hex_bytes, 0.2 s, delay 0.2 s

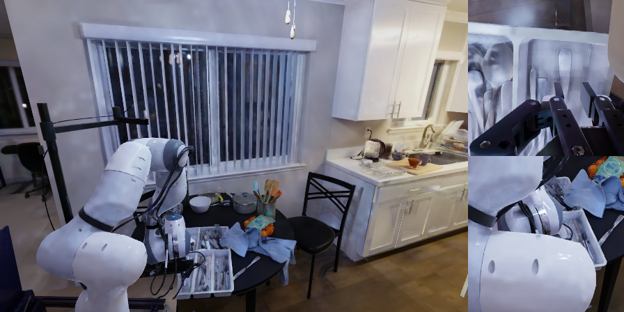R -251 876 852, 0 100 -1, -99 0 -15, 25. Camera 926, 0 29 96, 100 0 0

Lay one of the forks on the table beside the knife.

7FE7FD830800800800B9B
